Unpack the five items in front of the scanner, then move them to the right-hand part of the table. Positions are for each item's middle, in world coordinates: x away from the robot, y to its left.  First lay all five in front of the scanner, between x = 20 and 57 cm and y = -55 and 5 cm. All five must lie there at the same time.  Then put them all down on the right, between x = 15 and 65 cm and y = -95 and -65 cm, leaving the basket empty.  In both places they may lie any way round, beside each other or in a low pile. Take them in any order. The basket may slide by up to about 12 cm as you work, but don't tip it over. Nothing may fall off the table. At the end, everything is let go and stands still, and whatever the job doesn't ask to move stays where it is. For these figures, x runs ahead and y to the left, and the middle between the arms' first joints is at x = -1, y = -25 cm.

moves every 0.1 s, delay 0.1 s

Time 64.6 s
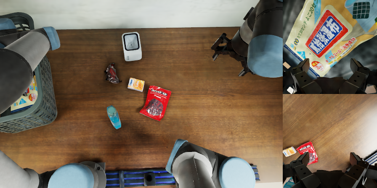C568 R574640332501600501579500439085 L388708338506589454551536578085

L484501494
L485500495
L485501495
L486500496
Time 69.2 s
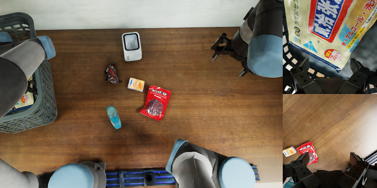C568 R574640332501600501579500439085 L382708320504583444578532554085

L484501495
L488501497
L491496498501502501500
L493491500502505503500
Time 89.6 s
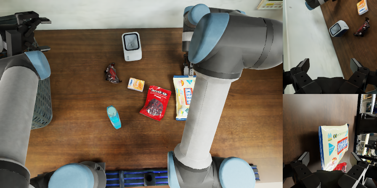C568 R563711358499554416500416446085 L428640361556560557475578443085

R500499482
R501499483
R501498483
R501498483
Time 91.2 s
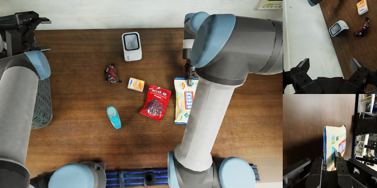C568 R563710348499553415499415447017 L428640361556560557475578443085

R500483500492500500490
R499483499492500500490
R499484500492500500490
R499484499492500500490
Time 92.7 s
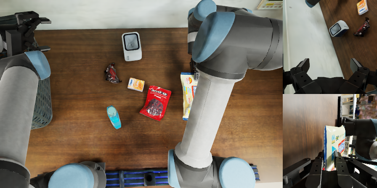C568 R573699350500538407500407462017 L428640361556560557475578443085

R603508509503498501490
R616507499502498500490
R632506488501498500490
R616504488
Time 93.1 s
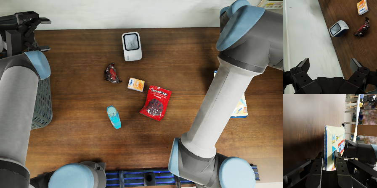C568 R615702353503541409502409459017 L428640361556560557475578443085

R602501479500498499490
R590500475
R592500473
R543500486
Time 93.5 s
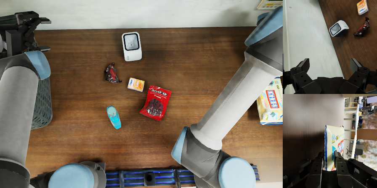C568 R655703345505541409502409459017 L428640361556560557475578443085

R511500496
hold
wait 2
R501506499
R501512499
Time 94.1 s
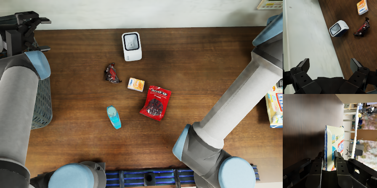C568 R662703343505541409502409459017 L428640361556560557475578443085

R501512499
R501508500499500500514
R500506499
R500506499500500500526
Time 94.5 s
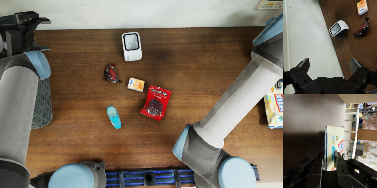C568 R662706343505541409502409459020 L428640361556560557475578443085

R500506499500499500519
R500504500500499500533
R500502501500500500525
R499501502500500500540
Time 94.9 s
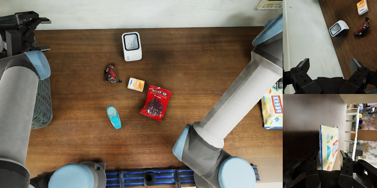C568 R663708343506541409502409459048 L428640361556560557475578443085

R499500502500500500531
R499499505500500500520
R499498509500500500509
R498497511
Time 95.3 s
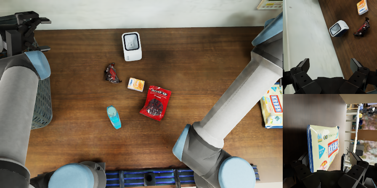C568 R663708344505541409502409459085 L428640361556560557475578443085

R498497510
R498498508
R499499506
R498495507
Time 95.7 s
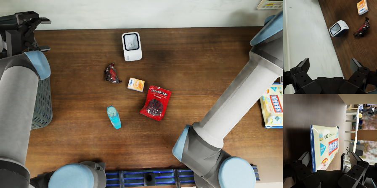C568 R662707347505541409502409459085 L428640361556560557475578443085

R498491509
R497488511
R498488511
R498492508
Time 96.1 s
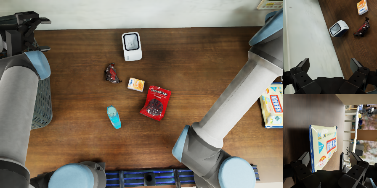C568 R662703350505541409502409459085 L428640361556560557475578443085

R498497504
R498501501
R498501501
R498501501
R498501501
hold
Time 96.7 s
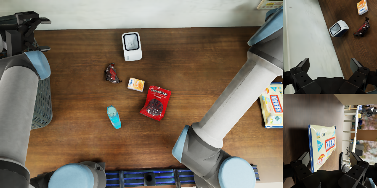C568 R662702352505541409502409459085 L428640361556560557475578443085

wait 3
R493500502
R474501507502502499500
R446502514504504499500
R417502518506507498500
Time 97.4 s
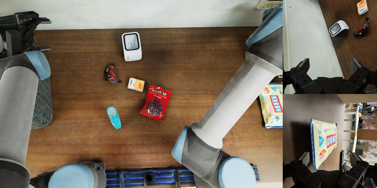C568 R656703353504542409501409458085 L428640361556560557475578443085

R393502519507509498500
R374501516507511498500
R361499511507511498500
R355497502506512499500
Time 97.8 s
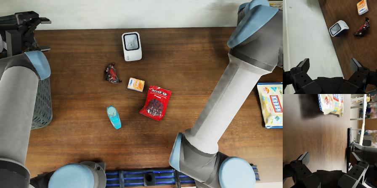C568 R623704359497548412495412452085 L428640361556560557475578443085

R354495493506512499500
R360493484504513501500
R371491478503512501500
R387490474501511502500
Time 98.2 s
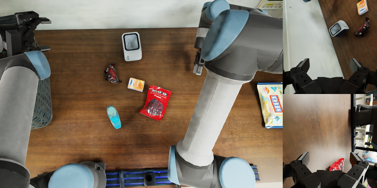C568 R570703357484554417487416448085 L428640361556560557475578443085

R407490474501508501500
R430491477500506501500
R457494484500504501500
R482496493
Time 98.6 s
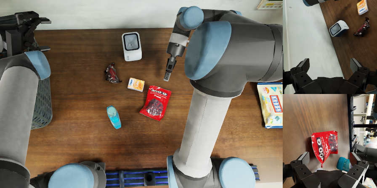C568 R534701348473554420482416449085 L428640361556560557475578443085

R496498498
R500498500
hold
R501498500
R501498500
hold
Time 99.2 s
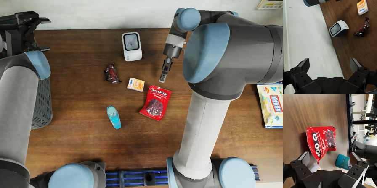C568 R529700346471554420482416450085 L428640361556560557475578443085

hold
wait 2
R500506500
R500512500
R501517500
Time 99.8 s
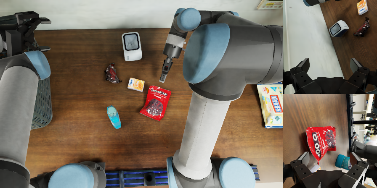C568 R529701346472554421482416449085 L428640361556560557475578443085

R501517499
R501518499
R500516499
R499514495
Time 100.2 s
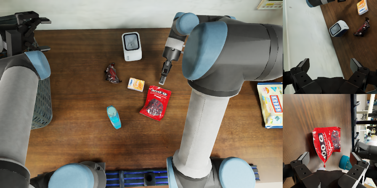C568 R530706346472554421482416449085 L428640361556560557475578443085

R497513491
R497511490
R495507489
R495503487
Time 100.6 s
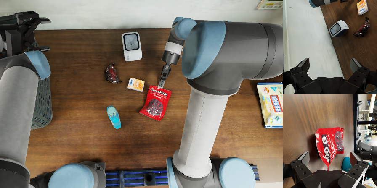C568 R529710344471554421482416449085 L428640361556560557475578443085

R493502484
R493501484
R493501484
R494500485
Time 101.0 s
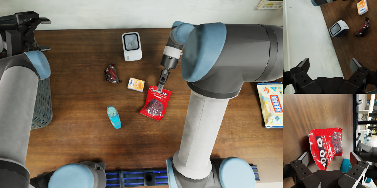C568 R527711338471554421482416449085 L428640361556560557475578443085

R496500491500500499460
R497500496500500499460
R498500500500500500460
R499500500500500500460
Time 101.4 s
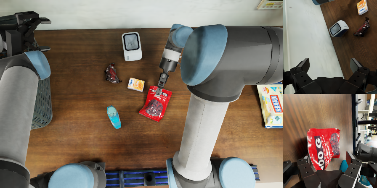C568 R526711336472554421481416449062 L428640361556560557475578443085

R499500500500500500460
R499500500500500500460
R499499500500499500471
R500499500500499500481
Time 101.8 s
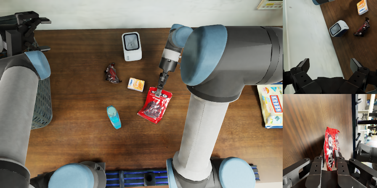C568 R526711336472554421482416449019 L428640361556560557475578443085

R500494500500500500482
R500488500500500500482
R500483500500500500482
R501483500
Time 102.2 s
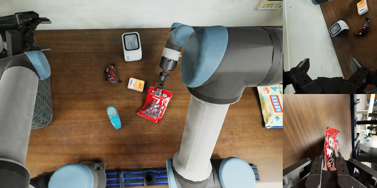C568 R526708335472554421482416449017 L428640361556560557475578443085

R500483500
R500483501
R500483501
R501483501
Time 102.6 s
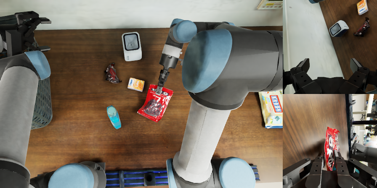C568 R526702335472554420482416449017 L428640361556560557475578443085

R501489501
R500494501
hold
hold
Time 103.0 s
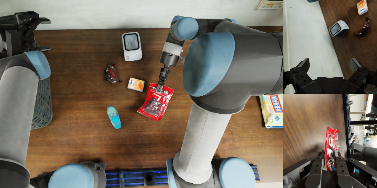C568 R526699335472554420482416449017 L428640361556560557475578443085

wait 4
R508501503
R529505509502497500490
R559509516503494500490
R588514520504491499490
R611515519503489499490
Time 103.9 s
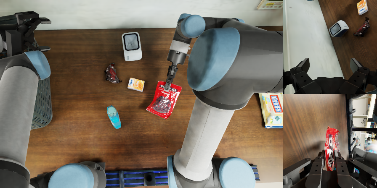C568 R535700338475556421484417447017 L428640361556560557475578443085

R628515515502487499490
R637512507500486500490
R637510499498487500490
R628507490497488500490
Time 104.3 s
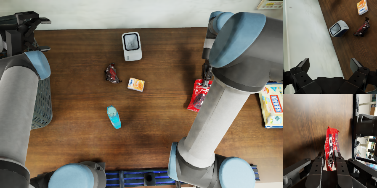C568 R585705344490558419492419442017 L428640361556560557475578443085

R611504485496489500490
R586502484496491501490
R555501489497495501490
R525502494
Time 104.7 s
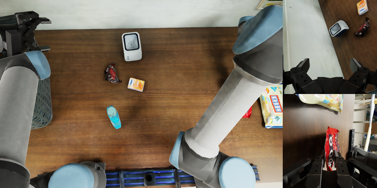C568 R622705340500555416500416445017 L428640361556560557475578443085

R506502498
R500502499
R500502499
R500502499
R500502499
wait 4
R500507499
R501512499
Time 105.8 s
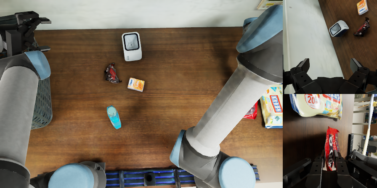C568 R626706339501554416501416446017 L428640361556560557475578443085

R501512499
R500507500500500500514
R500505500
R500505500500500500526
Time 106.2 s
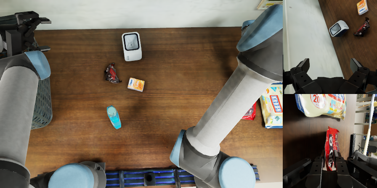C568 R626709339501554416501416446020 L428640361556560557475578443085

R500505500500500500519
R499503500500500500533
R499501501500500500525
R499500502499500500540
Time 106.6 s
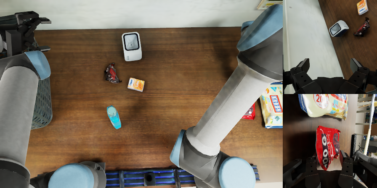C568 R626711339501554416501416446049 L428640361556560557475578443085

R499500502499500500531
R499499506500500500520
R499497509501500500509
R499496511
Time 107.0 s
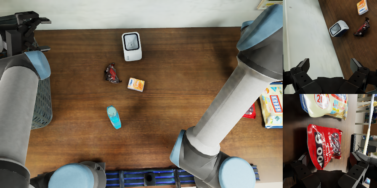C568 R626710340500554416501416446085 L428640361556560557475578443085

R499497510
R499497509
R499498507
R498494508
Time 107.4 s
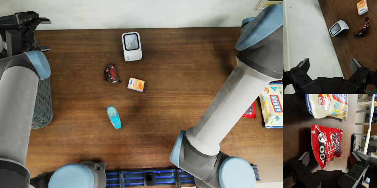C568 R627709343500554416501416446085 L428640361556560557475578443085

R498491510
R498487512
R499487512
R499491509
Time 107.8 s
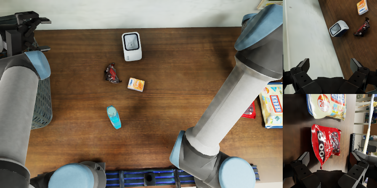C568 R626706346500554416501416446085 L428640361556560557475578443085

R499495505
R498499502
R498499502
R498499502
R498499501
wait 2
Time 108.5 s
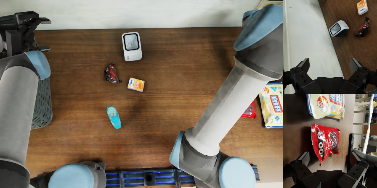C568 R626705347500554416501416446085 L428640361556560557475578443085

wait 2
R494500505501498501500
R475502516505493504500
R447505531512485508500
R417506543518476514500
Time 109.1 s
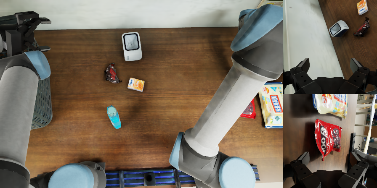C568 R621705351503557418506418443085 L428640361556560557475578443085

R392506548521468518500
R370504546523462522500
R354500538524457525500
R346495524523453527500
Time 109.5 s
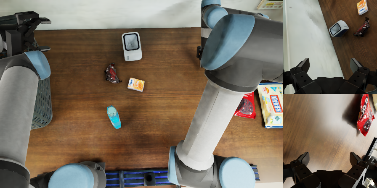C568 R580707367516579441548441435085 L428640361556560557475578443085

R400495510514469517500
R403492500513469516500
R398489492513468517500
R373484483516459521500
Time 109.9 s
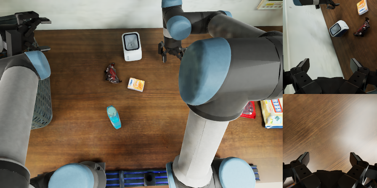C568 R538705371515593466585470456085 L428640361556560557475578443085

R402486479512467516500
R440490483508479510500
R474496492503490504500
R494499498
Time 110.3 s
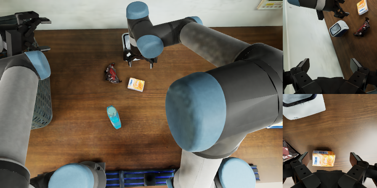C568 R506700365506599484599492489085 L428640361556560557475578443085

hold
hold
hold
R480505502503492502500
R432516504508475506500
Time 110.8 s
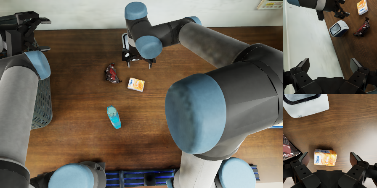C568 R504700365506599485599492491085 L428640361556560557475578443085

R388526499513459509500
R392525493511461508500
R441514493506479504500
R483504498502494501500
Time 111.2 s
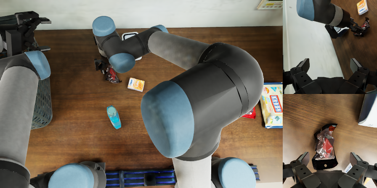C568 R472708364500600499595500531085 L428640361556560557475578443085

hold
hold
hold
hold
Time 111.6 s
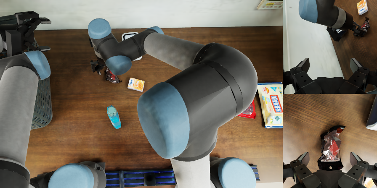C568 R470708364500600500594500533085 L428640361556560557475578443085

R500507500
R499513501
R499517500
R499516500
R500517499
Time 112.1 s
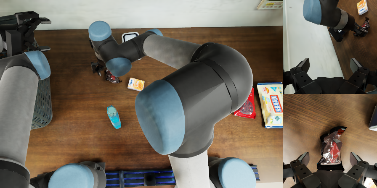C568 R470712364500600501594500533085 L428640361556560557475578443085

R500518500
R500518499
R499516499499501499500
R500512499
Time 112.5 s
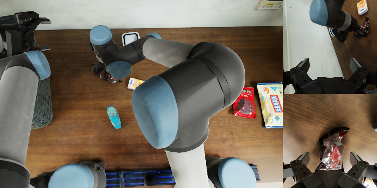C568 R469717364500600501594500533085 L428640361556560557475578443085

R500507499499500500460
R500502500500500500460
R500501500500500500460
R501501500500500500460
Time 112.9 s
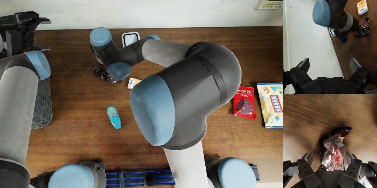C568 R469719364500600500594500533062 L428640361556560557475578443085

R501501500499500500460
R501501500499500500460
R500500500500500500460
R500501500500500500460
